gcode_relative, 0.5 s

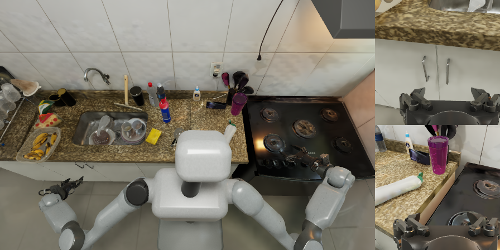R 291 -568 217, 70 40 -58, 48 -88 -2, 89. L 166 788 -33, 69 11 -71, 16 -99 1, 89. Camera -162 -4 1275, 50 2 -87, 2 -100 -1

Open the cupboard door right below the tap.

T2 G91 G1 X-2.3 Y1.5 Z-5.6 A0.2 B0.6 C0.4 S89.4
